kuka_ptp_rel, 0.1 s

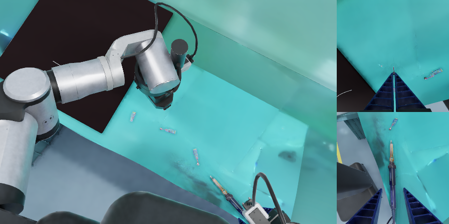R joints -9 -89 63 -134 -19 20 -68, 185 -208 47, 30 49 -82, 86 -51 0, 43. L joints -67 33 -66 -70 67 80 72, 404 116 30, -1 1 -100, -56 -83 0, 5. Camera 147 -11 1113, 21 7 -98, 31 -95 0

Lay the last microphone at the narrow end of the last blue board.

R: GRIP(43.9)
L: PTP_REL {A1 3.38, A2 4.09, A3 0.79, A4 -8.05, A5 -0.89, A6 0.75, A7 -10.20}
L: GRIP(2.2)
